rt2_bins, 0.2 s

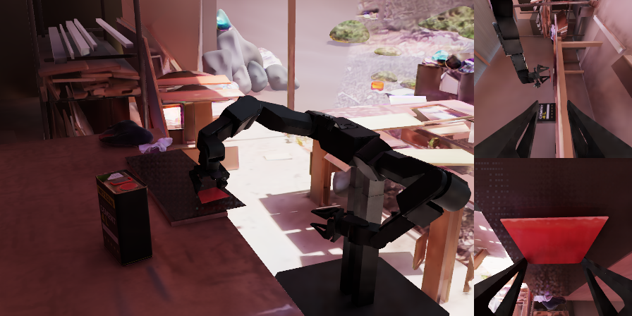R 667 -30 62, 5 -28 -96, 98 18 -1, 87. L 378 247 19, 56 -83 1, 0 -1 -100, 45. Base. Camera 1180 1620 808, -33 -88 -34, -93 36 0

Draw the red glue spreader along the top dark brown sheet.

0 128 128 128 128 128 128 43 128 128 128 128 128 128 137 136 129 128
